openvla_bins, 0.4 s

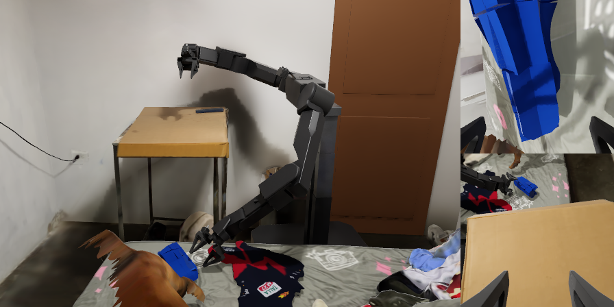R -214 -376 1964, -8 88 -47, -99 -4 9, 49. L -120 397 1544, -70 68 -21, 50 69 53, 90. Camera 585, 0 -94 -34

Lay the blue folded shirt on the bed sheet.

128 128 128 128 128 128 128 165 80 131 128 127 128 230
